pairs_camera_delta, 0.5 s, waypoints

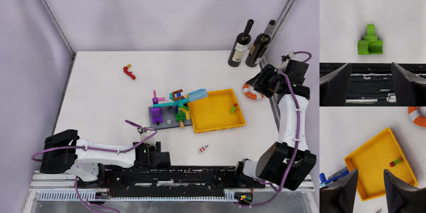R 391 -92 880, -11 -34 93, 81 51 28, 41. L -50 224 922, 3 -7 100, 100 -2 -3, 58. Camera 970, -3 -49 -87

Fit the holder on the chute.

R: position x=-1 y=+2 z=+1 rotation rx=-0.3 ry=-0.4 rz=-0.2 grip=+1 | L: position x=+1 y=+11 z=+38 rotation rx=-0.1 ry=+0.2 rz=+0.1 grip=+1
